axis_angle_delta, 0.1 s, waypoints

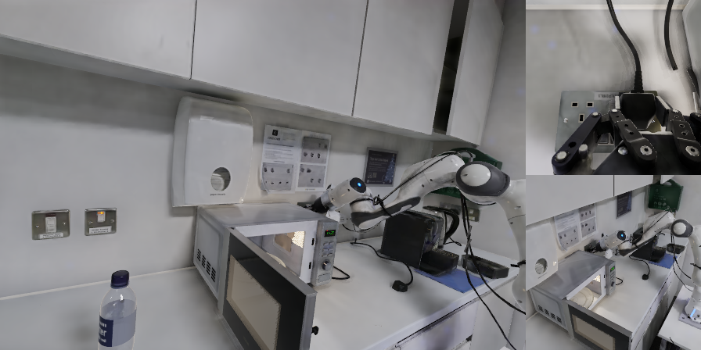R 811 155 189, 81 3 -58, -4 100 0, 47. Camera -119 960 484, 86 -51 -10, -50 -86 10

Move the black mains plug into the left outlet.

position: 1.7 0.1 0.2; rotation: -0.13 -0.99 -0.05 0.7; gripper: 0.7
